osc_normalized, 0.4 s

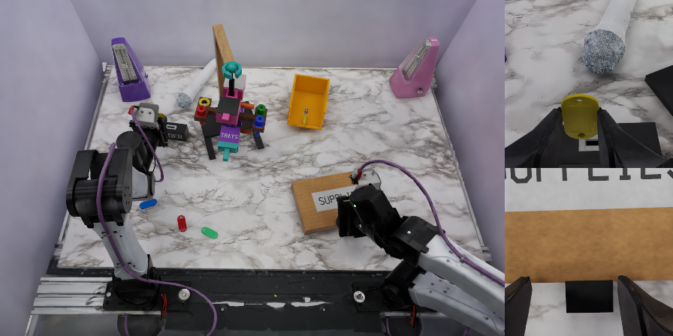R 181 -200 62, 66 15 -73, 18 -98 -3, 50. L 459 308 111, 99 -15 -1, -15 -99 -2, 20. Camera -175 60 936, 50 -1 -87, 0 -100 1

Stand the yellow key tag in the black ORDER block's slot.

[-0.005, -0.003, 0.088, 0.000, 0.000, 0.000, -0.20, 0.008, -0.002, 0.012, -0.004, -0.012, 0.001, 0.80]
